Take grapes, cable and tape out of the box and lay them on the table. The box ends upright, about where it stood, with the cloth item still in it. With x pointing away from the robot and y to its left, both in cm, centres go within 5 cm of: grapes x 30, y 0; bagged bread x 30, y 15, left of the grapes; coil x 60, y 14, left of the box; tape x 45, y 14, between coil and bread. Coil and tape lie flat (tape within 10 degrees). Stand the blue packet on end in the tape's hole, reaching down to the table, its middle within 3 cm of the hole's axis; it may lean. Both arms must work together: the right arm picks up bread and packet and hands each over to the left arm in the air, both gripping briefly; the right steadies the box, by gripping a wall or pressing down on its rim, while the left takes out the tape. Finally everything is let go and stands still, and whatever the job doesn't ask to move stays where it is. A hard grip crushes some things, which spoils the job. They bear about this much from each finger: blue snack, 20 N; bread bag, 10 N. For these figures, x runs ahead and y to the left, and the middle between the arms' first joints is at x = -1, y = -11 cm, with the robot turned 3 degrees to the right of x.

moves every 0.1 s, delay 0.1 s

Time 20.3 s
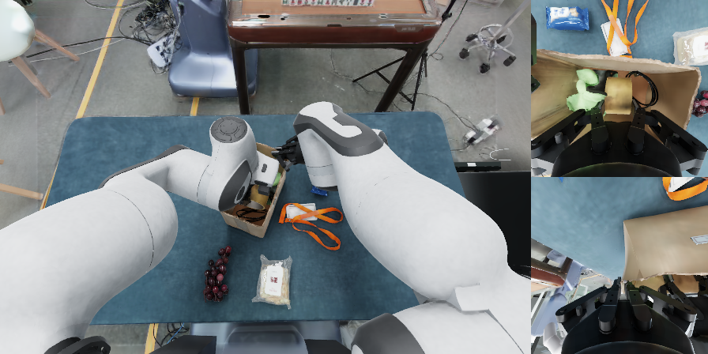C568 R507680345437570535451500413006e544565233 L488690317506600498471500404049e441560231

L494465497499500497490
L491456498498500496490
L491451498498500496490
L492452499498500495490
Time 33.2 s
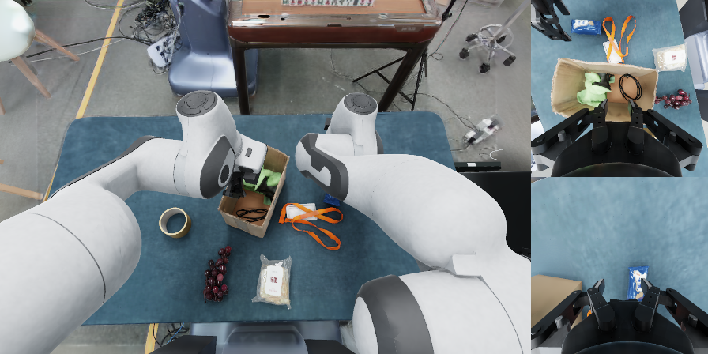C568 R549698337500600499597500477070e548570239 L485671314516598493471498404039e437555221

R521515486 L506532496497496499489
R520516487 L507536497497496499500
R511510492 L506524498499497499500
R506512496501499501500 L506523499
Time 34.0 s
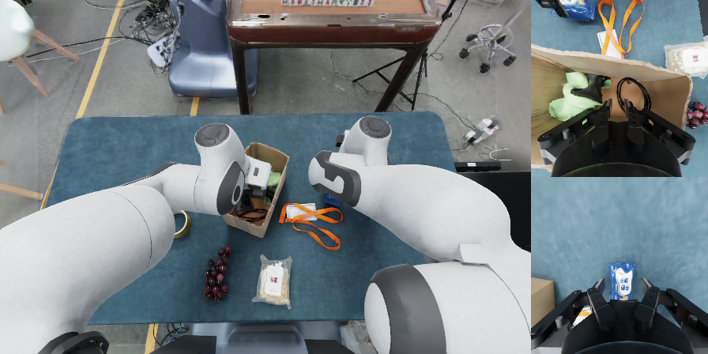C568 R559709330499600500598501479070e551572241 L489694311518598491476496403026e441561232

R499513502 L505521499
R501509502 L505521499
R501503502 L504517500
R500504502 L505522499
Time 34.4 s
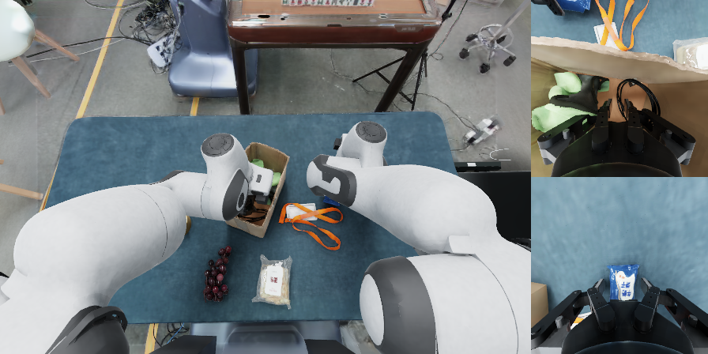C568 R559714330499600500598501479070e551574243 L490702311518598491476496403026e442565236

R500506501 L506525499
R500505502 L504515501
R500503502 L503506501
R500500501500500500479 L502503501
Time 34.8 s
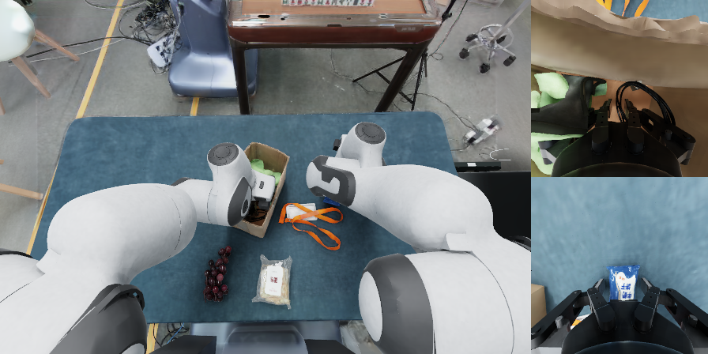C568 R559715330499600500598501479070e551575244 L492710310518598491476496403026e444568241

R500499501500500500479 L502505501
R500498501500500500482 L502505501
R500497501500500500493 L502504501
L501501501499500500474
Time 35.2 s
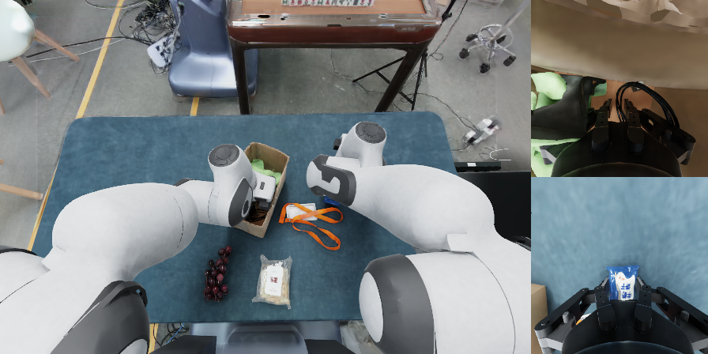C568 R558715331499600500598501479049e551575244 L492712310518598491476496403026e444569241

L501501501499500500474
L501500501499500500477
L500500501500499500487
R501489500 L500500500499499500491
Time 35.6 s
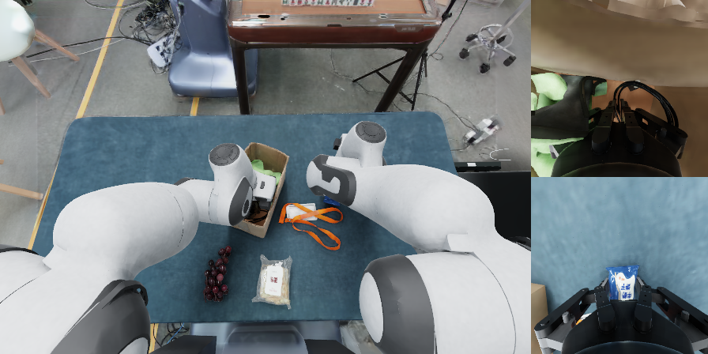C568 R558715331499600500598501479050e551574243 L492712310518598491476495403009e444569242

R501478500 L500500500500500500491
R501466499 L500500500500500500491
R501464498
R501476498
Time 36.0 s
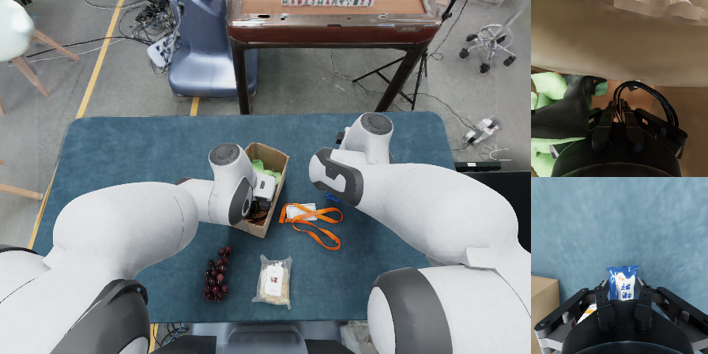C568 R558706331499600500598501479050e552571240 L492712310518598491477495403009e444569242

R501475499 L499492502
R501469499 L498483503
R500458499 L496472504
R500456499 L496467503
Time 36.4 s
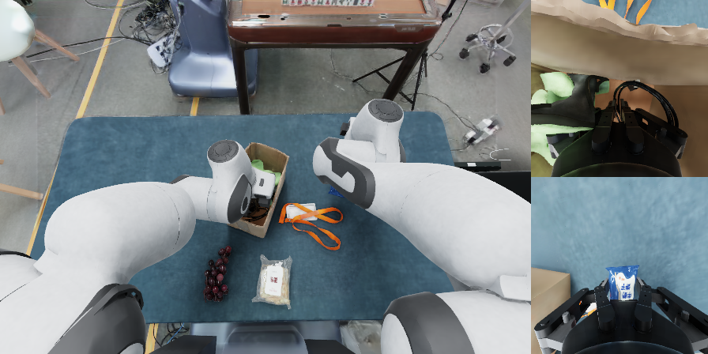C568 R559692331499600500598501479050e552565233 L492708311518598491477495403009e443567240

R501467499 L496461503
R501475500 L495456503
R501488499 L495456503
R500497500 L496461503
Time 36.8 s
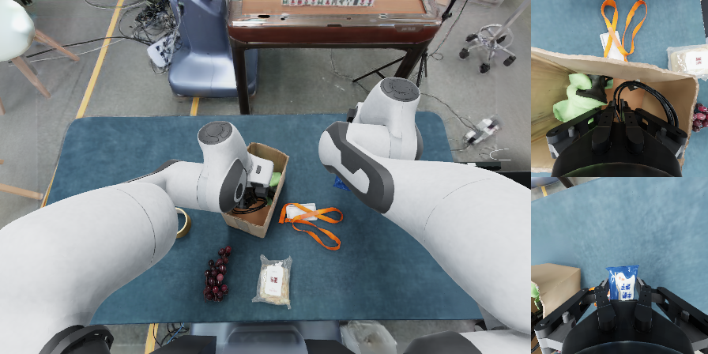C568 R559678331499600500598501479050e552560226 L490691313518598491477496403009e441561232

R500503500 L498471502
L498474502
L497476501
L497479501
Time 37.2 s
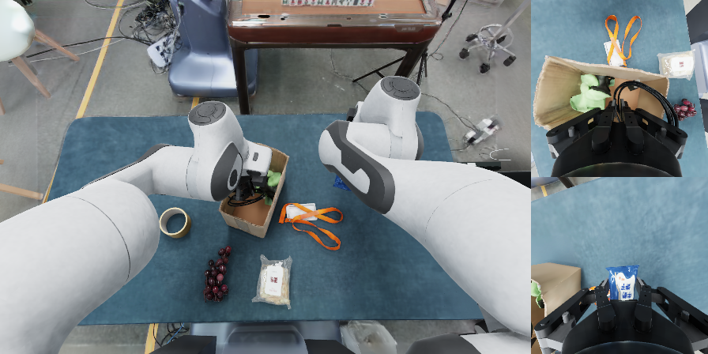C568 R558678331499600499598501479050e552560226 L489679314518598491477495403009e439557225

L498483500
L499488500
L499489500
L499491500
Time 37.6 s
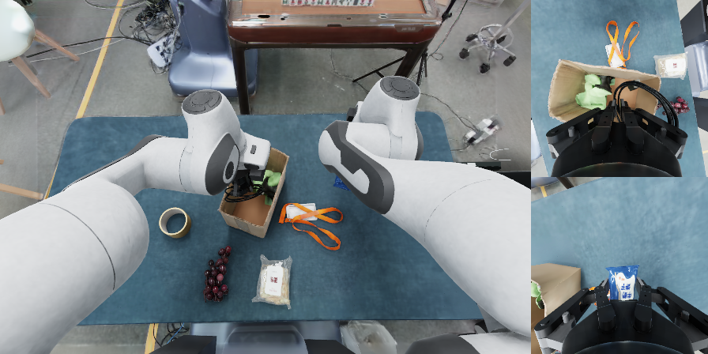C568 R558678331499600500598501479050e552560226 L488673315518598491477495403009e438556223

L499491500
L499492500
L499491500
L499492500
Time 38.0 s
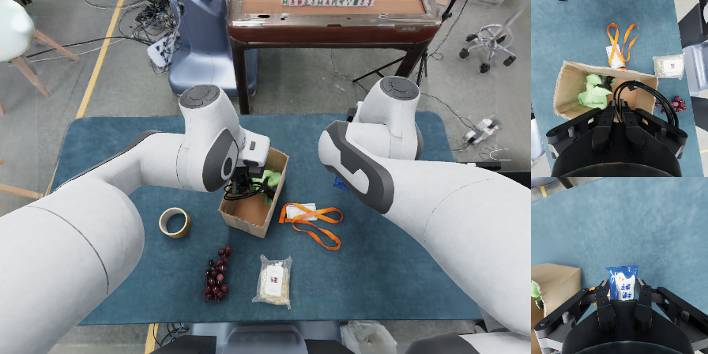C568 R559678331499600500598501479050e552560226 L488669315518598491477495403009e438555221

L499495500
L499498499
hold
hold
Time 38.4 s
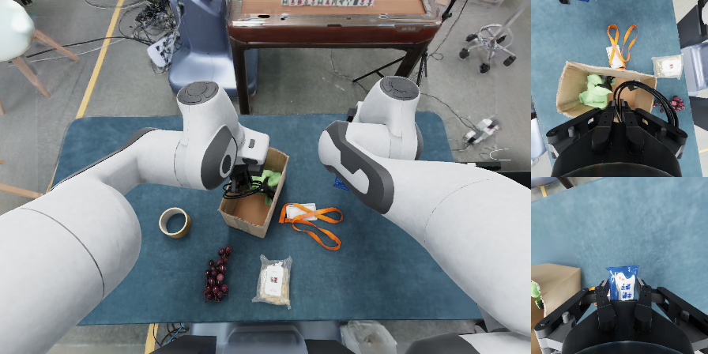C568 R559678331499600500598501479050e552560226 L488668315518598491477495403009e437555220

L489499504502499500491
L478498509504498501491
L468499513506498501491
L467499512507498501491
L468500513508498501491
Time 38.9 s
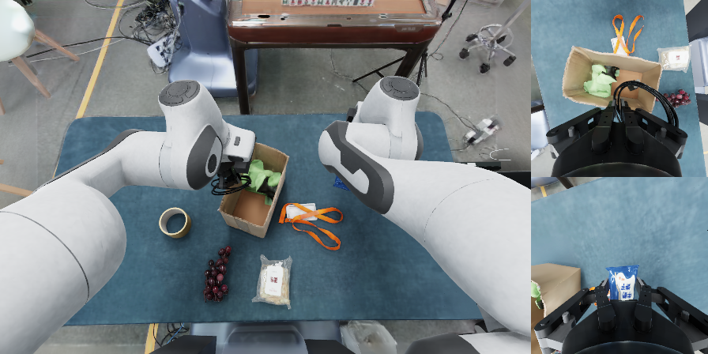C568 R559678331499600500598501479050e552560226 L478667320517598497480501402009e436554219

L480500506504499501491
L481499507504498501491
L476498511506498501491
L464499515508497502491
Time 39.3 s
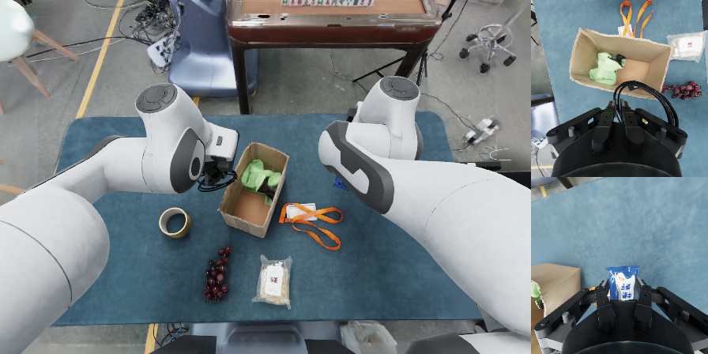C568 R559678331499600500598501479050e552560226 L470667323516599504482507402009e434553218

L475500507504498501491
L481499508504498501491
L477498511506498501491
L464499514508497501491
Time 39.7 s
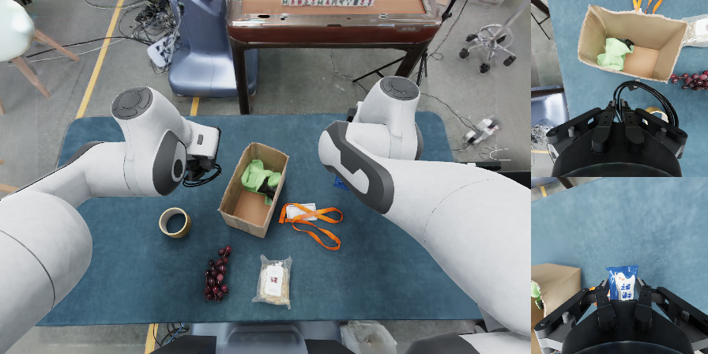C568 R559678331499600500598501479050e552560226 L459667328515598512486514402009e432553217

L475501507505499501491
L481502508505499501491
L478502512506498501491
L465505516508496502491
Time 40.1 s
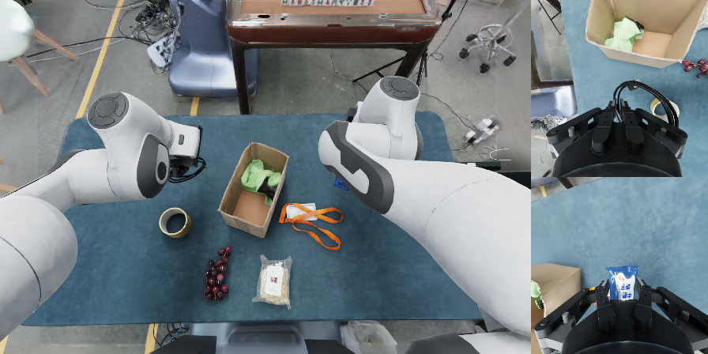C568 R559678331499600500598501479050e552560226 L447667334512597523489524404009e430553217

L476505509505498501491
L485511509506498501491
L484517512508497501491
L474525515510496502491
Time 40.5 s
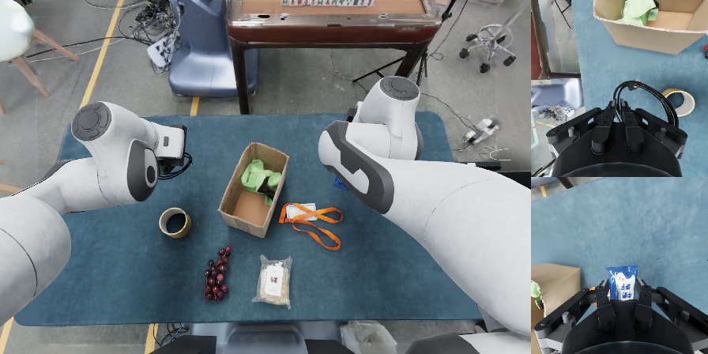C568 R559678331499600500598501479050e552560226 L437670339509594532493533406009e429554219

L483518509506498501491
L492517508506498501491
L495523508507498501491
L490536509509497502491
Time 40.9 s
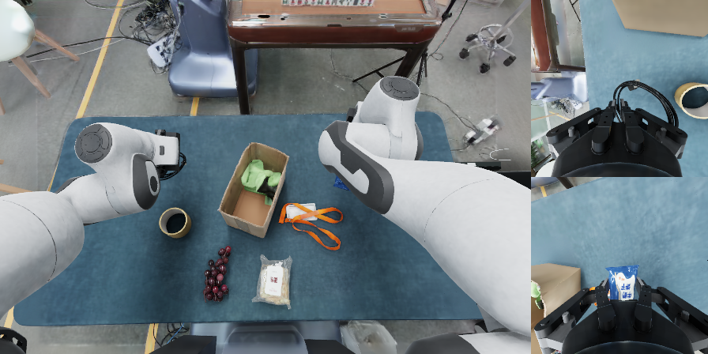C568 R559678331499600500598501479050e552560226 L430678343506591542496542409009e428557227

L493527506506498501491
L497519507506498500491
L497522508507497500491
L493535508508497502491
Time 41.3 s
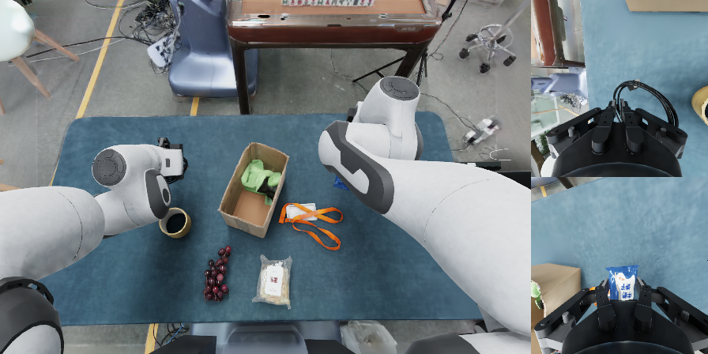C568 R559678331499600500598501479050e552560226 L427689346503586551499551414009e426563236

L497529506505498502491
L500516506504499501491
L499511505
L497519503503499500491
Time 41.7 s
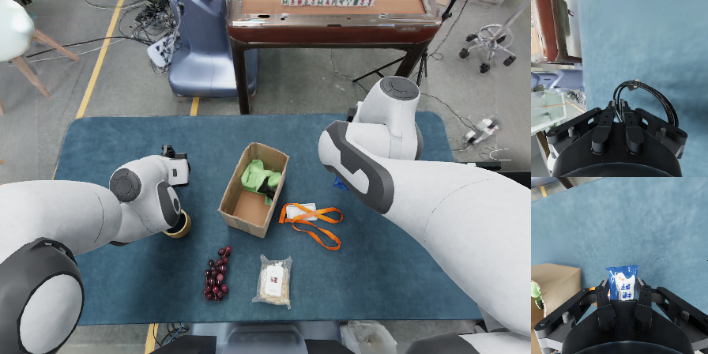C568 R559678331499600500598501479050e552560226 L426700348500583557500557417009e423571246

L498518503
L500510504
L501507502
L501507502
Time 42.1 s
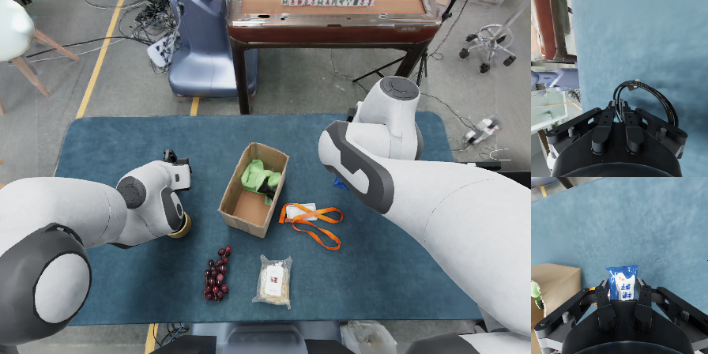C568 R559678331499600500598501479050e552560226 L425706348500581558501558419009e421576251

L500508501
L500507501
L499507501
L499505501
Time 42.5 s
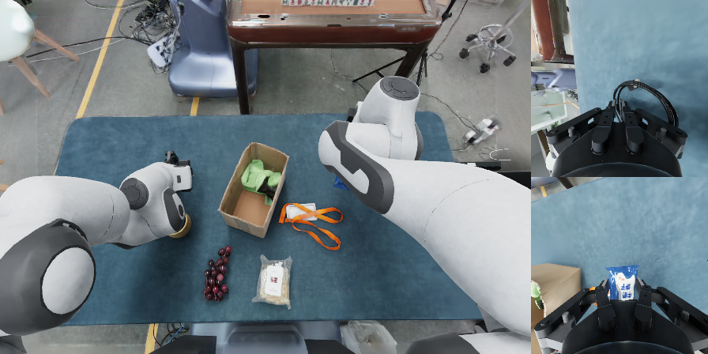C568 R559678331499600500598501479050e552560226 L426709348500581558501558419009e421579252

L499502501
hold
L501499500501500500517
L500499499501500500517
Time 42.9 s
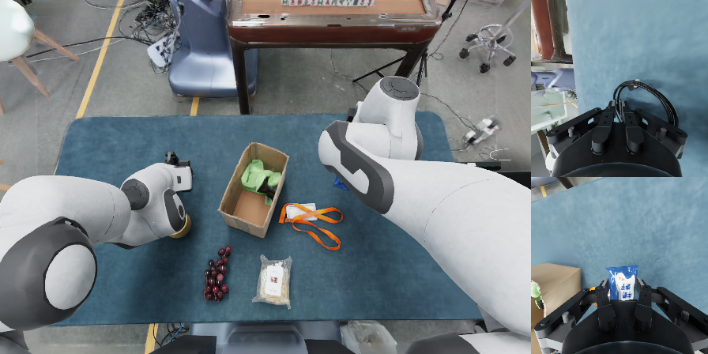C568 R559678331499600500598501479050e552560226 L425710349500581558501558419009e420580253

L500499499500500500517
L500500499500500500508
hold
hold
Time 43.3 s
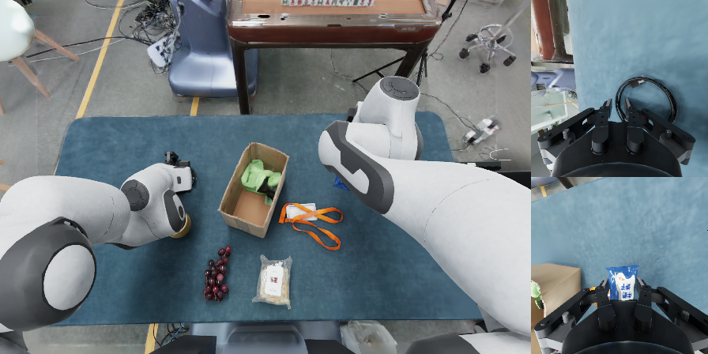C568 R559678331499600500598501479050e552560226 L425710348500581559501559419026e420579253

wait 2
R496495495499503501500 L500489499
R491491491498506503500 L500477499
R483485484496510506500 L500466497
R480482482495512507500 L501464495
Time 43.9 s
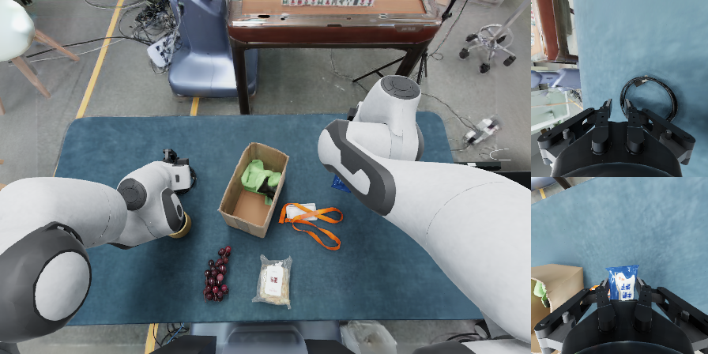C568 R556676329497600498596503472050e552559224 L425704348500580560501560420026e421576250

R485486485496509505500 L500475495
R485487486496509505500 L504476492497500498540
R483486484496511507500 L508474489495501496540
R484486484496509507500 L508471489496502496540
